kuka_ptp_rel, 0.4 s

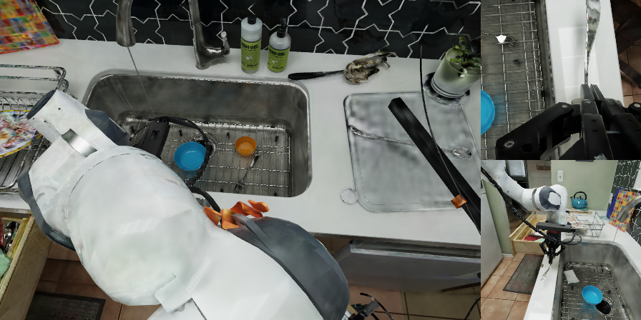R joints 1 9 -2 -115 -15 103 -33, 479 -75 299, -36 -26 -90, -61 80 1, 5. Camera 134 -13 1012, 36 -32 -88, -67 -74 0

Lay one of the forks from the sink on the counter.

PTP_REL {A1 -0.03, A2 2.29, A3 -0.20, A4 -0.73, A5 -0.43, A6 2.99, A7 0.98}
GRIP(0.3)
